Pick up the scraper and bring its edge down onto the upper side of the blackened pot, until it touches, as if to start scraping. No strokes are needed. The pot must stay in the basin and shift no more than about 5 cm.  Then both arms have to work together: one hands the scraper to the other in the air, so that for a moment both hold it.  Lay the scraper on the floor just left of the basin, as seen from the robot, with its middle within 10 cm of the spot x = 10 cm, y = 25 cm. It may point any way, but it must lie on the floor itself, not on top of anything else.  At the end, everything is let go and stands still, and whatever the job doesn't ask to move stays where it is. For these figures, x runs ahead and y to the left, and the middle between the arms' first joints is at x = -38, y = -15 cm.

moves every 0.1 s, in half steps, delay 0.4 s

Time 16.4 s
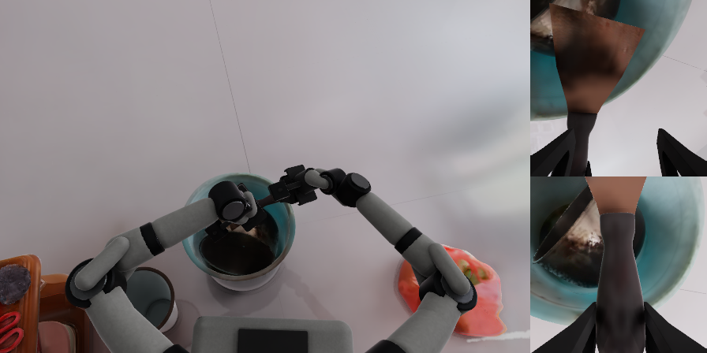C562 R512741361443582503461469586031e592690284 L489733351496583555438455564059e425676283

R498494506505492508490 L517500500e516482502
R499494508506492507490 L515500501501502503500e517480500
R501496509506492507490 L522494500503506503500
R500496506506492507490 L521494501504504501500
R500496504507494505490 L517498500502504501500
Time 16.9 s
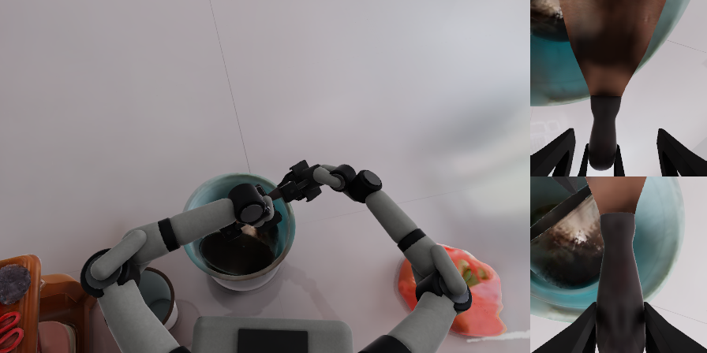C562 R513740363434575503453455576031e592695285 L497732351496582558443451566059e431675287

R500496506505494504490 L515500501
R501494509504494506490 L515500501501502503500
R502496507505496504490 L511500500
L507500498
Le503490497
